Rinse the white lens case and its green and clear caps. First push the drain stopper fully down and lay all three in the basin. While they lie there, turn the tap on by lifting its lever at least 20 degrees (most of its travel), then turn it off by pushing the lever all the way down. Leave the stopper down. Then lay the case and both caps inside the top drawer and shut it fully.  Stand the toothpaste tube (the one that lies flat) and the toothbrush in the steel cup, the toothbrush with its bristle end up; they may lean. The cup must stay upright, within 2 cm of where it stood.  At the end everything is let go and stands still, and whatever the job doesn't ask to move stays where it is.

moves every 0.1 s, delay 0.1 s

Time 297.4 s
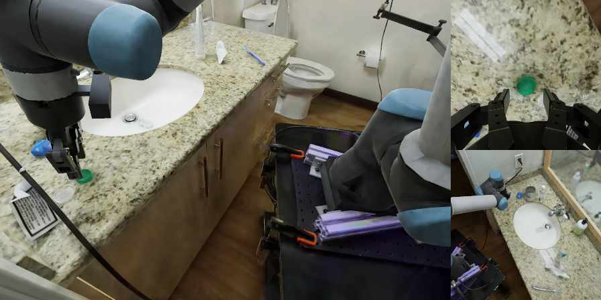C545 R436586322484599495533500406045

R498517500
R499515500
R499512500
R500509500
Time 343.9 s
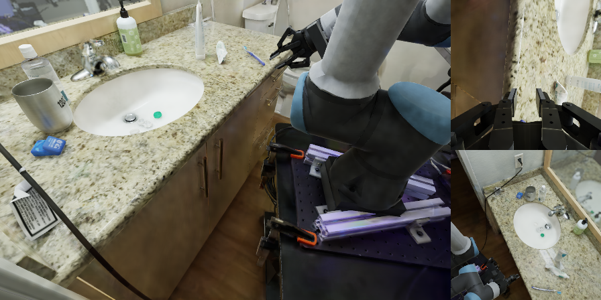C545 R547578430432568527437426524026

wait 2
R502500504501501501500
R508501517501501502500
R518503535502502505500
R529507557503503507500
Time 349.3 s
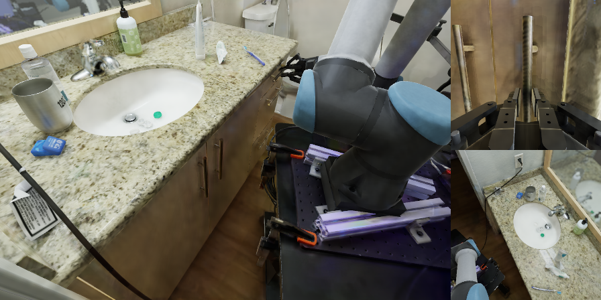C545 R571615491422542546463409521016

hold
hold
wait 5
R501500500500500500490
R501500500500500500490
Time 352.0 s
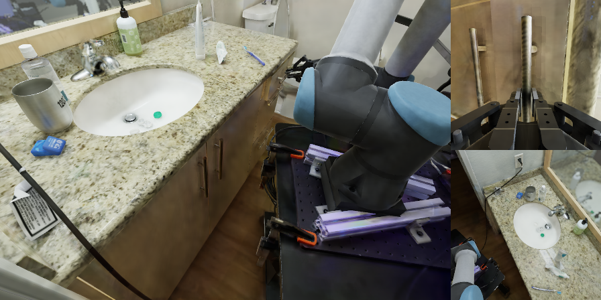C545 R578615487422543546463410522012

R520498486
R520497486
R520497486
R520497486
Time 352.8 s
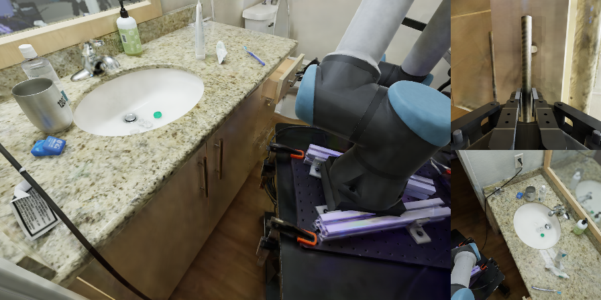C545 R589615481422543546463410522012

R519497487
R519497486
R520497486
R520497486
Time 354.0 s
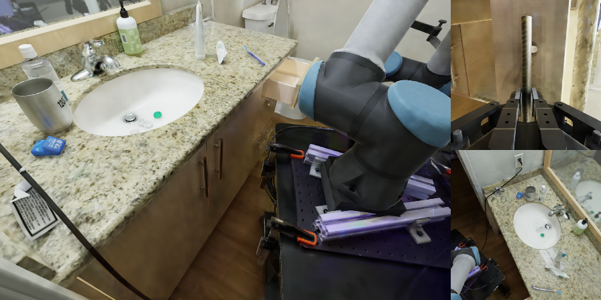C545 R604615472422543546463410522012

R519497486
R519497486
R518497487
R515497489
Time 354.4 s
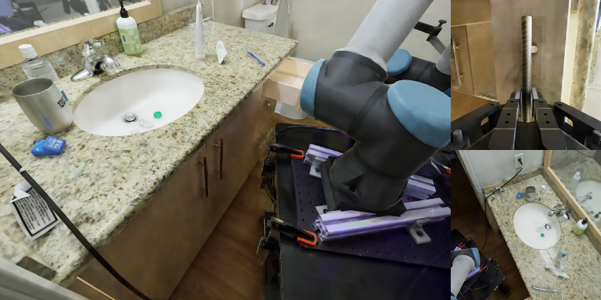C545 R609615469422543546463410522012

R511497491
R507497493
R504497495
R502497496
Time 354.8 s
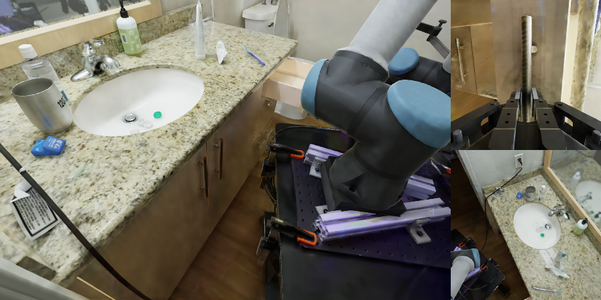C545 R612615467422543546463410522012

R500497497
R499497498
R499497498
R498497498500500501520
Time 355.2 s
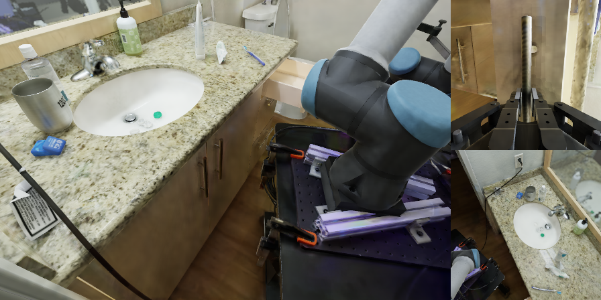C545 R613615467422543546463410522012

R498497498500500501520
R498497498500500501520
R498497499500500501520
R498497499500500500509
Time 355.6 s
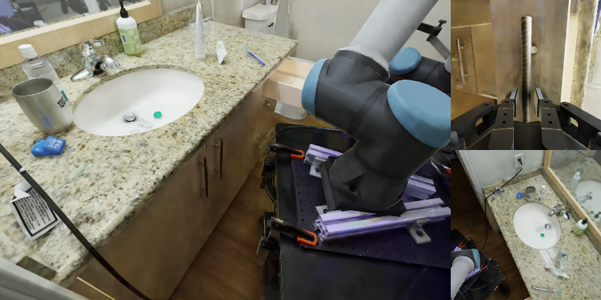C545 R613615467422542546463409522027

R499497499
R499498499
hold
hold
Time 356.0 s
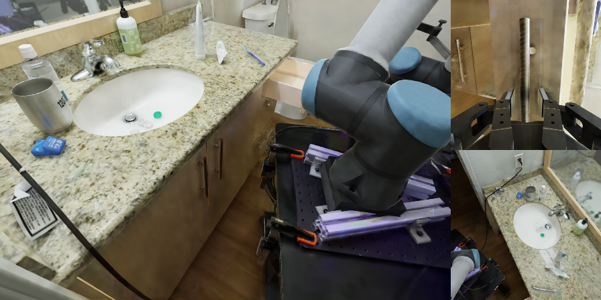C545 R613615466422542546464409522031

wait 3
R505498498
R510495495
R514493492
R517490491
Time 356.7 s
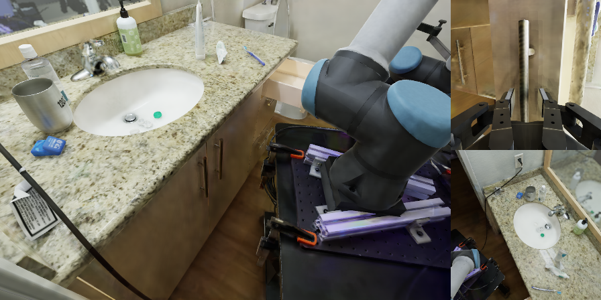C545 R613614466422543546463409522031

R518487491
R515489493
R512486495
R510483496
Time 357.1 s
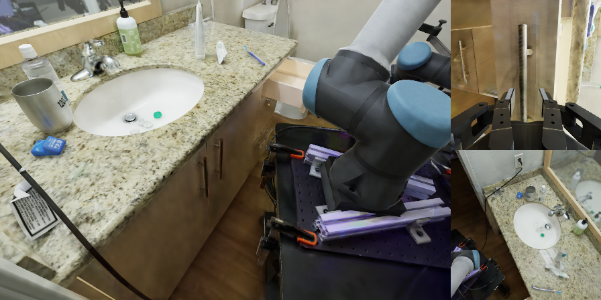C545 R617612463422543546464409522031

R507486498
R505483499500500500515
R504481500500500500515
R503479500500500500515
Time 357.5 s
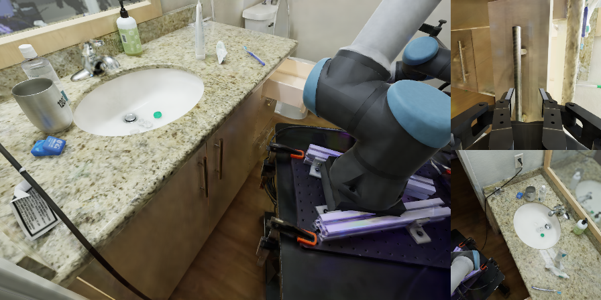C545 R618608463422542546464409522031

R503477501501500500514
R503476501
R502475501
R502474501
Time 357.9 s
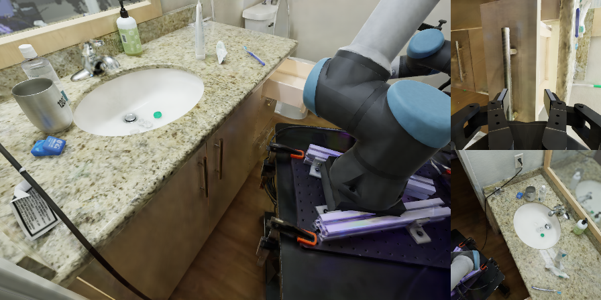C545 R618603462422542546464409522046

R502476501
R502482501
R502488501
R502493501
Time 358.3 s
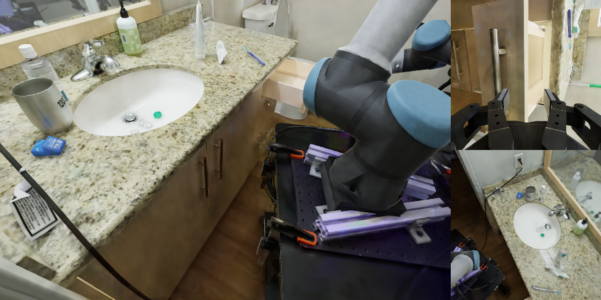C545 R618598462422542546464409522046

R502496501
R502498502
R502499501
hold
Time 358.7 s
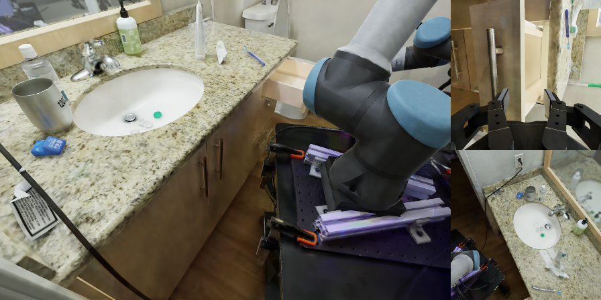C545 R619596463422542546464409521046

hold
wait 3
R494500500499498499500
R479498500498494498500
R455493499496487495500
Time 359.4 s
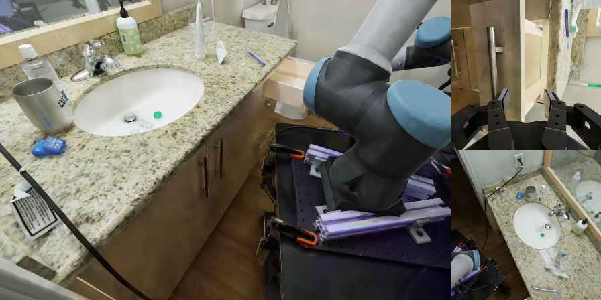C545 R619596463422542546463409521046

R428487495495480491500
R400481489494472486500
R377477479493465482500
R398481480494471485500
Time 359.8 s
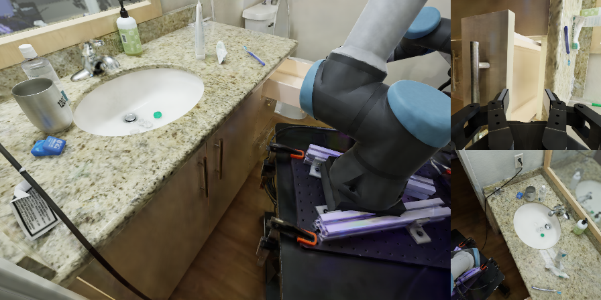C545 R604593462419549532455413518046

R388478468495467482500
R380476455496463478500
R403480460497470482500
R394477447498466478500
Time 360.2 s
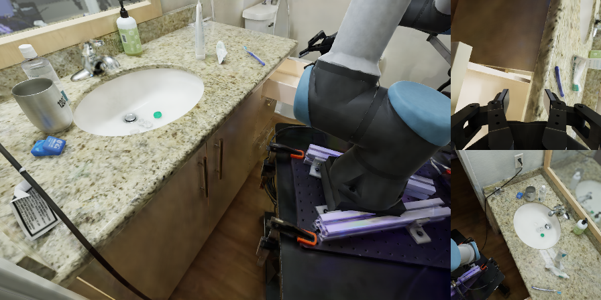C545 R576588456422562507438422507046

R391473433500463475500
R413479444501470480500
R410475431503467477500
R412472421506465475500
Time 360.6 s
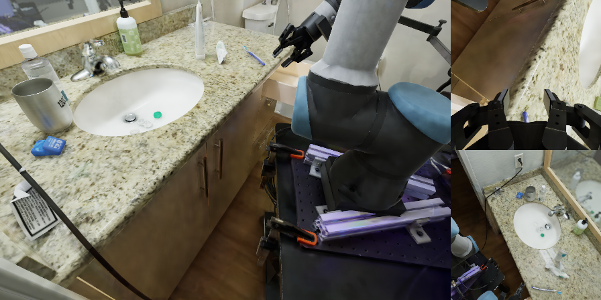C545 R552582443436575486426434487046

R413468410509462473500
R434474426508470478500
R441473423510471479500
R449473424512473480500
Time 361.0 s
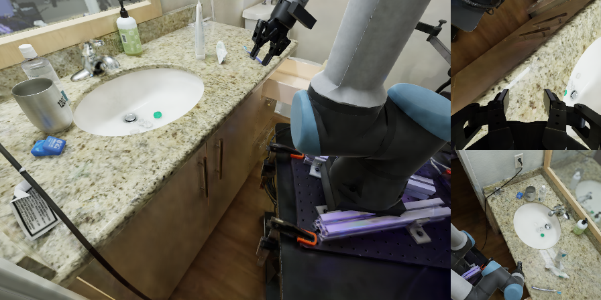C545 R531575425458587476421452462046

R454472423514473481500
R461473427514475483500
R470477437513479486500
R480483453510485490500
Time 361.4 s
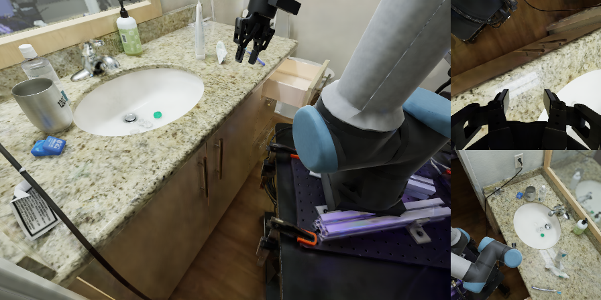C545 R520568407478595478426469440046

R488489468507490494500
R494494481504494496500
R497498489502497498500
R499500494
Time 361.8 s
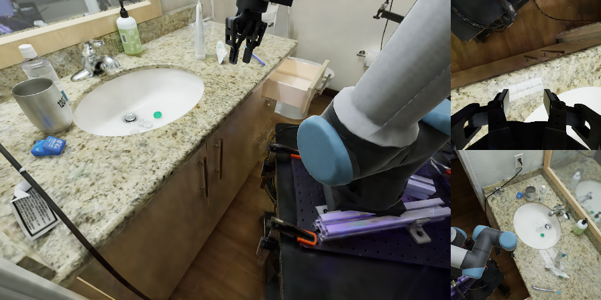C545 R516565399486598483431478431046

R500501496
R501501497
R501501498
hold
